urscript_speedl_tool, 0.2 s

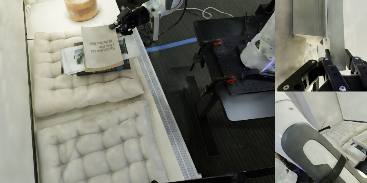R -104 627 635, -85 0 -53, -1 -100 1, 27. Camera 749, 0 88 48, 100 0 0

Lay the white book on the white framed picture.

speedl(in_tool([-0.002, 0.003, 0.001, 0.00, 0.00, 0.00]), a=5)
rq_move(254)
